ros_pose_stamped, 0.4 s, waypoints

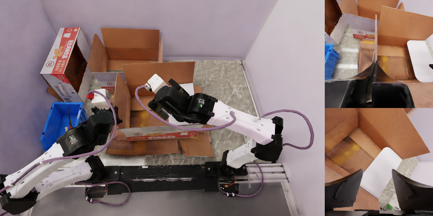R 225 -22 296, 78 28 -57, 57 -69 44, 83. L 205 195 274, 95 -9 -29, -2 -97 23, 2. Camera -191 45 943, 50 -6 -86, -5 -100 4
right_pose: {position: {x: 0.2251, y: -0.0221, z: 0.2963}, orientation: {x: 0.795, y: 0.389, z: 0.463, w: 0.053}}
right_gripper: {position: 0.0825}
left_pose: {position: {x: 0.2048, y: 0.1954, z: 0.2742}, orientation: {x: 0.800, y: 0.059, z: 0.590, w: 0.098}}
left_gripper: {position: 0.0022}

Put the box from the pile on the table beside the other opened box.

right_pose: {position: {x: 0.2804, y: -0.0274, z: 0.2503}, orientation: {x: 0.840, y: 0.180, z: 0.450, w: 0.243}}
right_gripper: {position: 0.0831}
left_pose: {position: {x: 0.2048, y: 0.1953, z: 0.2743}, orientation: {x: 0.799, y: 0.059, z: 0.590, w: 0.099}}
left_gripper: {position: 0.0000}
